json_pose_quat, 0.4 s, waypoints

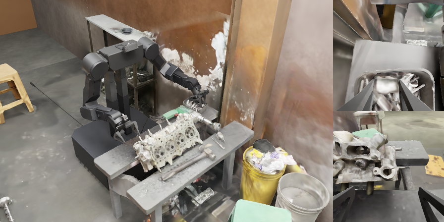R 371 -232 117, 93 -1 -38, -2 -100 -2, 99. L 349 399 53, 53 10 -84, 9 -99 -5, 36. Camera 1494 -986 1219, -61 56 -56, 67 74 0
{"right": {"position": [0.371, -0.232, 0.117], "rotation": [0.003, -0.830, 0.013, -0.557], "gripper": 0.099}, "left": {"position": [0.349, 0.399, 0.053], "rotation": [0.039, -0.958, -0.038, -0.280], "gripper": 0.036}}

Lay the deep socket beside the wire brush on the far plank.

{"left": {"position": [0.345, 0.401, 0.077], "rotation": [0.032, -0.953, -0.038, -0.298], "gripper": 0.023}}
